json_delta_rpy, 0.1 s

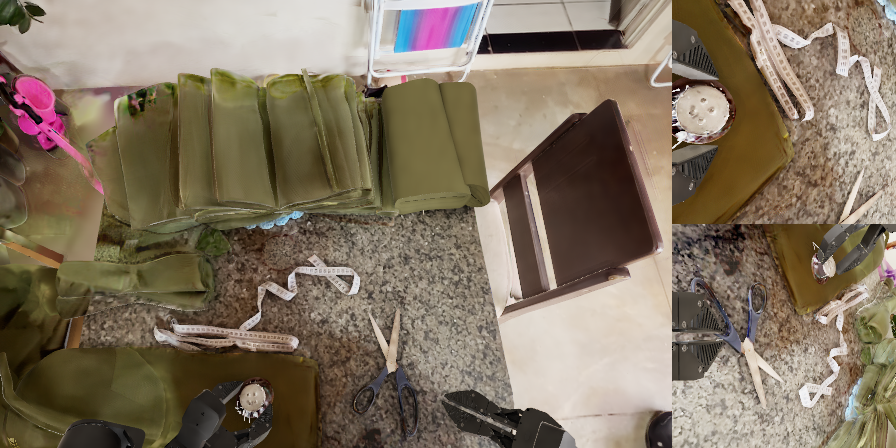R 215 -294 103, 38 64 -67, 85 -52 -1, 7. L 240 63 38, 43 -34 -84, -61 -79 0, 64. Camera 253 -93 868, 37 -2 -93, -6 -100 0

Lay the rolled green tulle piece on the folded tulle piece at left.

{"right": {"position": {"x": 12.3, "y": -5.1, "z": 1.0}, "rotation": {"roll": -0.1, "pitch": 0.3, "yaw": -2.1}, "grip": 0.45}, "left": {"position": {"x": -0.7, "y": 0.6, "z": 10.7}}}
